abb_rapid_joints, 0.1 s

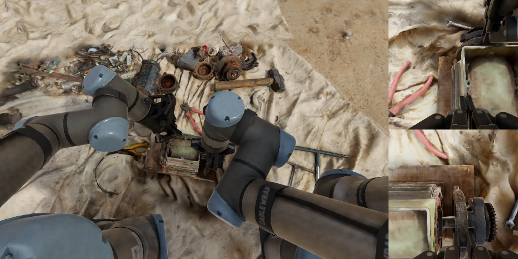R joints -31 -86 -142 -41 92 66, 282 -44 132, -2 4 -100, -13 -99 -4, 12. L joints -79 -88 -140 -55 60 111, 344 62 155, -9 -53 -84, -99 13 2, 4. Camera 72 0 853, 38 1 -93, 1 -100 -1
T_ROB_R: MoveAbsJ [-31.5,-85.8,-141.9,-40.7,92.2,66.1], vmax, fine, tool0;
T_ROB_R: g_MoveTo 12.5;
T_ROB_L: MoveAbsJ [-79.1,-88.0,-139.5,-54.6,59.8,111.3], vmax, fine, tool0;
T_ROB_L: g_MoveTo 4.2;

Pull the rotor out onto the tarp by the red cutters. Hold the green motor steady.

T_ROB_R: MoveAbsJ [-33.5,-82.4,-144.0,-41.8,92.3,64.1], vmax, fine, tool0;
T_ROB_R: g_MoveTo 0.0;
T_ROB_L: g_MoveTo 0.0;
